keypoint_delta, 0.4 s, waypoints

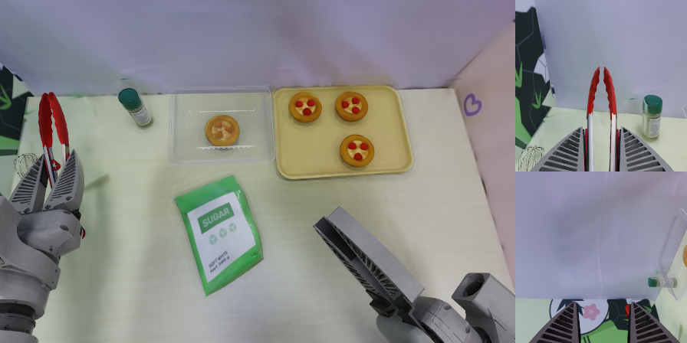R 111 361 50, -66 0 75, 0 100 0, 53. L -290 491 167, -16 44 88, 98 -1 18, 36. Camera 625, 6 95 30, 100 -6 0

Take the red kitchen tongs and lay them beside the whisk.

R500500500500495500500504500 L496509502464499494535499508
